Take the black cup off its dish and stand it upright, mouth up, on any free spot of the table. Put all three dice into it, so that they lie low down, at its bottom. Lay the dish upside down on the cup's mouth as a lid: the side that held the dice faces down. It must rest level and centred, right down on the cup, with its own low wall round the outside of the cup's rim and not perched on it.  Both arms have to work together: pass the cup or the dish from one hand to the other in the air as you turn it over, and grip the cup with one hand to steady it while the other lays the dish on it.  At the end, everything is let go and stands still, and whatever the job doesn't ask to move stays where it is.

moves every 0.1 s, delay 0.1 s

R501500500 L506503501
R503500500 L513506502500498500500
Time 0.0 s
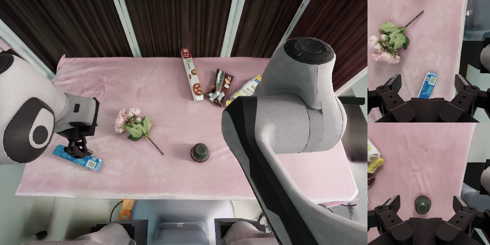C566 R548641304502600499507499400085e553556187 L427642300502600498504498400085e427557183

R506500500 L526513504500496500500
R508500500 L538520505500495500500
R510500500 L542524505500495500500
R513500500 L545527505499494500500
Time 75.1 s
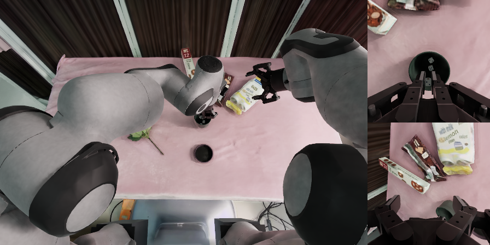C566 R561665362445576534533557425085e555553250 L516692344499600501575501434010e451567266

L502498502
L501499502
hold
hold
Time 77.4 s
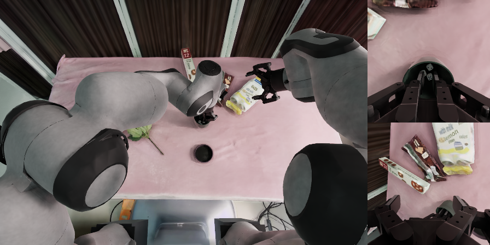C566 R561665362445576534533557425085e555553250 L517701346500600497573498432015e453573273

hold
L499499498
L498499497
L497499497
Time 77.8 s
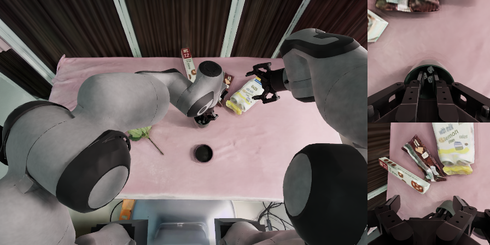C566 R561665362445576534533557425085e555553250 L518701347500600500574500432015e453573272

L496493497
L496486497
L496472496
L496460494
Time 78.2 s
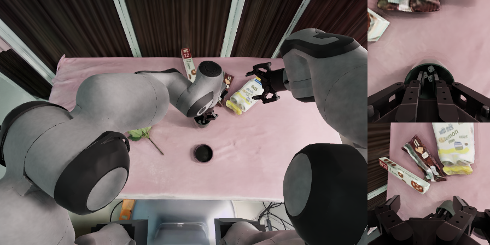C566 R561665362445576534533557425085e555553250 L518700347500600501574500433015e453572271

L496459484499504500508
L496462473497508500508
L498475458496515500505
L498487447496520500500
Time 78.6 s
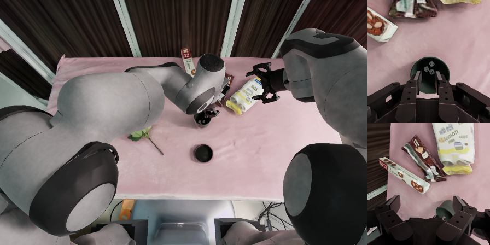C566 R561665362445576534533557425085e555553250 L518689345500600504571503430023e451567266

L497495455496517500500
L497499454496518499500
L498500455497521498500
L498500464497517498500
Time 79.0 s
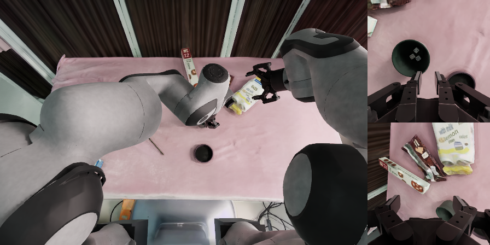C566 R561665362445576534533557425085e555553250 L518688331498600502555503417023e449561258

L499505461497518498500
L499509460498519498500
L500509465498517498500
L500513462498518498500
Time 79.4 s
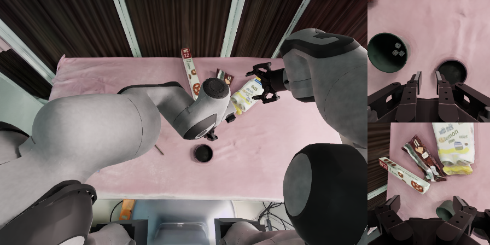C566 R561665362445576534533557425085e555553250 L517690322498600501542502409023e448559255

L500516461498519498500
L500514466498518498500
L500516464499518499500
L500515467499518499500
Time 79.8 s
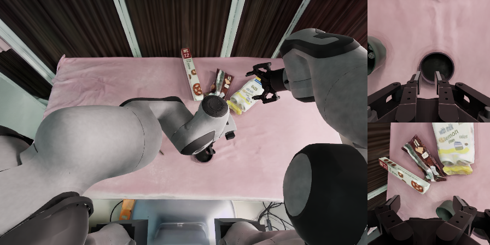C566 R561665362445576534533557425085e555553250 L517696310499600500525500403023e449558253

L501513469500517499500
L501509477500514499500
L501509482500511499500
L501508487500510500500
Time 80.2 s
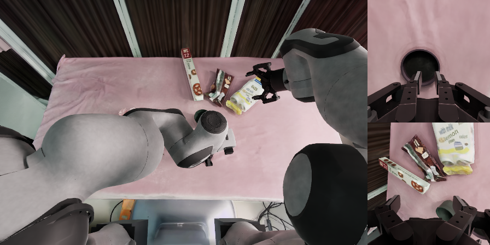C566 R561665362445576534533557425085e555553250 L517700302499600500513500401023e449558252

L502509489500508500500
L503509491500507499500
L504509492499506499500
L504509494499505499500
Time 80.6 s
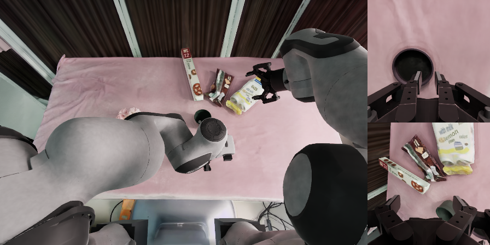C566 R561665362445576534533557425085e555553250 L517702299499600501507501400023e449558252

L504510497499505499500
L505512499499504499500
L505514500499503499500
L505512501
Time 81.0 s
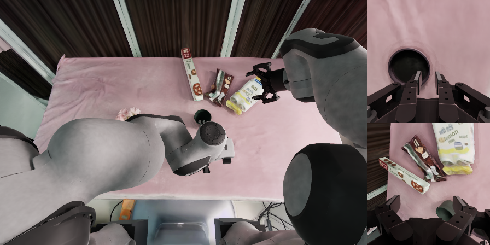C566 R561665362445576534533557425085e555553250 L516703297499600501504501400023e450558252

L505510501
L505508501
L506506501
L506505501
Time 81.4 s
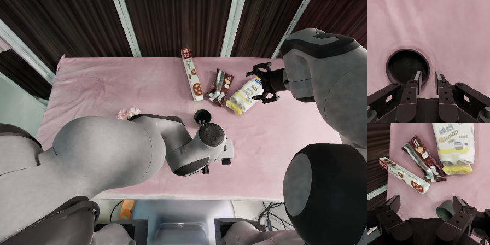C566 R561665362445576534533557425085e555553250 L516705297499600501503501400023e450559253

L505505501
L505504502
L504502503
L504501503
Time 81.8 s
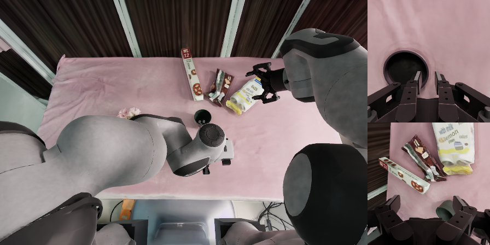C566 R561665362445576534533557425085e555553250 L517706297500600500503500400023e451560254

L502500503
hold
hold
L498499500
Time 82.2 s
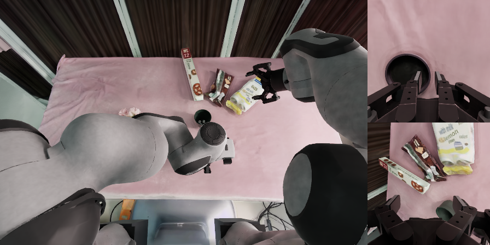C566 R561665362445576534533557425085e555553250 L518707298500600500503500400023e451560255

L498499499
L498499499
L498499499
L498499499
L498499499
L498499499
L498499499
L499502499
L499505500
L500509500
L500512499
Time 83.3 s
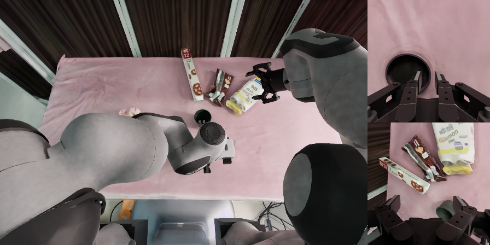C566 R561665362445576534533557425085e555553250 L518707298500600500502500400023e451560255

L501513499
L503512499
L504509499
L505506499
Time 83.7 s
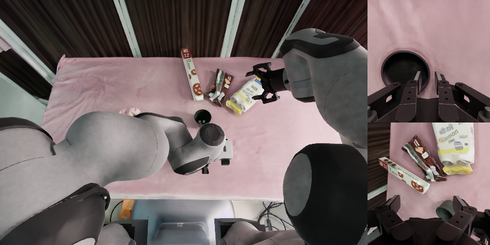C566 R561665362445576534533557425085e555553250 L516710297498600499501499400023e452561256

L505504500500498498478
L506503500501498498478
L506503500501498498481
L506503500501498498490
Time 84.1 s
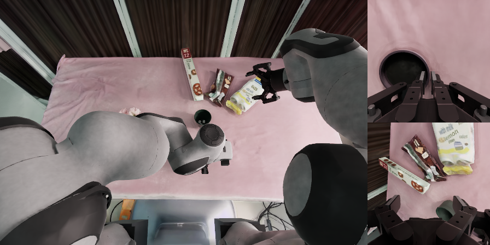C566 R561665362445576534533557425085e555553250 L516710297498600499501499400007e452562257

L505503500
L504504500
L503504499
L502504499
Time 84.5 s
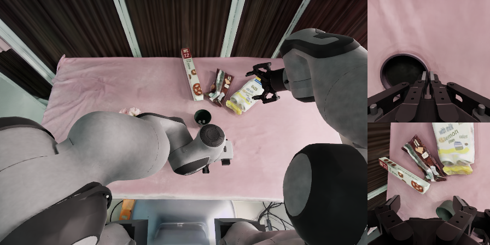C566 R561665362445576534533557425085e555553250 L517710298499600500502500400004e452562257

L502504498
L501504498
L501503498
L500498498
L500493498
L499481497
L498468497
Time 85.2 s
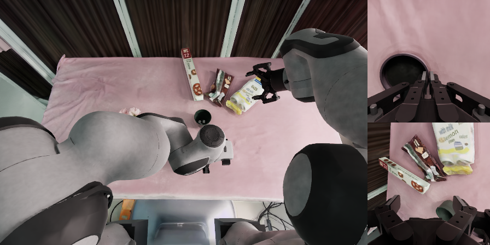C566 R561665362445576534533557425085e555553250 L517710298500600501503501400004e452562256

R497500498501498502500 L496459499499501494496
R495500496502497503500 L492453502500501490496
R490499491506495505500 L485454508501501484496
R487498485509492507500 L480458511502501479496
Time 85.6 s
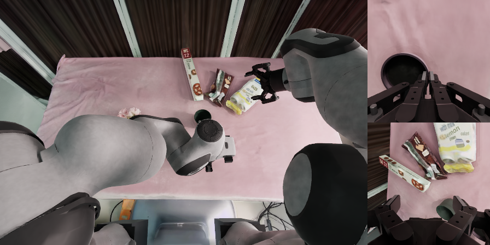C566 R560665362443575533533558425085e555553250 L521702298508600499503498400004e449559253

R482498478511490510500 L478464511503501479496
R487497480509492508500 L478474508504502485496
R485495477510492509500 L481476506504502485496
R489494483508494506500 L487480503503502489496
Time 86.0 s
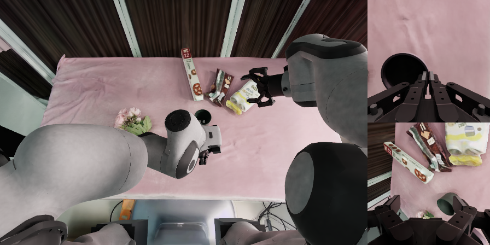C566 R555665358434568533534566433085e556553250 L518694303530595499505497400004e443555247

R484492479510492509500 L489477505503503485496
R480491475512491510500 L490473508504503481496
R477490471514489513500 L490470510503503476496
R476491468515488513500 L493466511503503473496
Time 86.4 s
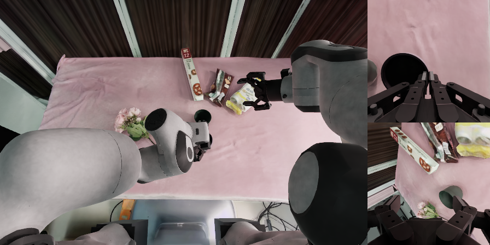C566 R550665354426559532533574442085e557553249 L515690305545589501505498400004e441553244

R476491467516488514500 L497462514504503471496
R475491468516488513500 L500460516505503470496
R475492469515489513500 L501459517505503470496
R475494469515489513500 L501459517505502470496
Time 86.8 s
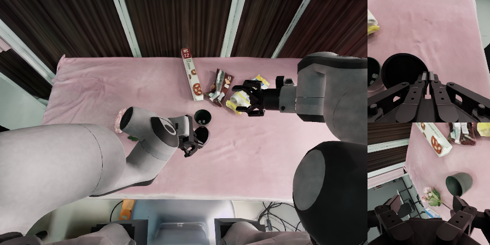C566 R542662345414541529528587459085e558553249 L512683310569572500504496400004e438552241

R475495470515488514500 L501459517505502469496
R476497470515488514500 L501459517506501469496
R476499471514488513500 L500460517506501469496
R476501472514489513500 L500461517506500468496
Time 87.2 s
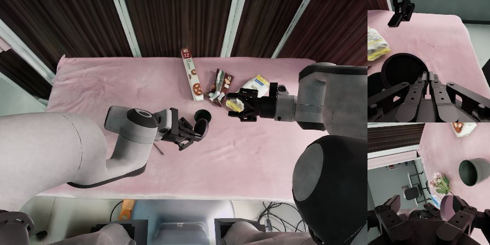C566 R535659338406527522520594473085e558554251 L511675314584554500503496400004e435552243

R476501474513489512500 L501464517505500469496
R477501476512490511500 L501466517505500471496
R481502480510492510500 L503469517506499474496
R484502483509493508500 L504470518506499477496
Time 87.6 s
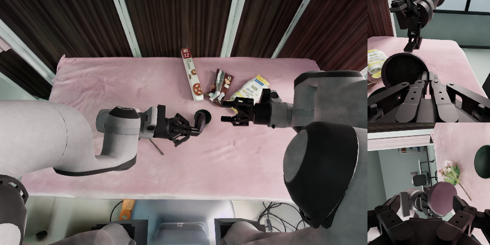C566 R529658330402513514511598487085e557556256 L509669317595532500502495400004e430554249

R487502486507495507500 L504471517506499480496
R489501488506496506500 L504472516506499482496
R491501489505496505500 L503473515506499483496
R491501490505496505500 L502473513506498484496
